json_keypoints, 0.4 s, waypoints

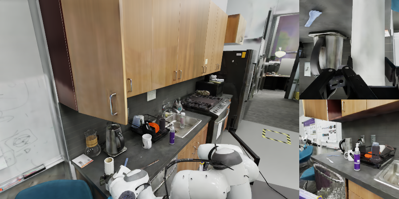R 616 241 265, 68 -61 -41, 68 74 2, 51. Camera 160 821 951, 31 -90 -30, -95 -33 0
{"arm": {"points": [534.2, 314.5, 313.7, 591.7, 214.9, 264.3, 639.7, 267.3, 265.9]}}

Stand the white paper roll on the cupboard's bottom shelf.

{"arm": {"points": [470.3, 160.8, 429.0, 563.4, 101.1, 380.0, 576.3, 129.0, 380.0]}}
